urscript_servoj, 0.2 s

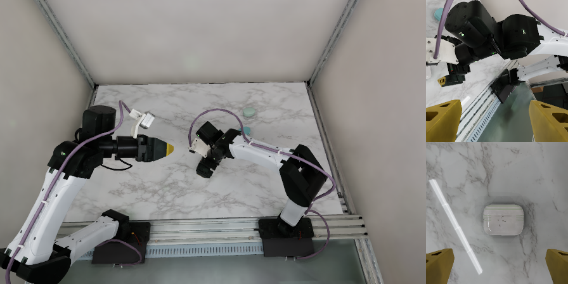R joints 48 99 69 -42 -7 -17, 246 -12 85, 14 31 -94, 90 -43 -1, 86. L joints -22 57 73 -56 47 -22, 171 99 350, 19 -88 -43, -50 -47 73, 59. Camera -147 -17 938, 50 -2 -87, -3 -100 1
servoj([0.8388, 1.7261, 1.2107, -0.7313, -0.1146, -0.3007]) # right
rq_move(23) # right
servoj([-0.3756, 0.9908, 1.2742, -0.9733, 0.8218, -0.3875]) # left
rq_move(95) # left

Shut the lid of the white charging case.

servoj([0.8278, 1.6872, 1.2420, -0.8010, -0.1105, -0.3119]) # right
rq_move(21) # right
rq_move(93) # left
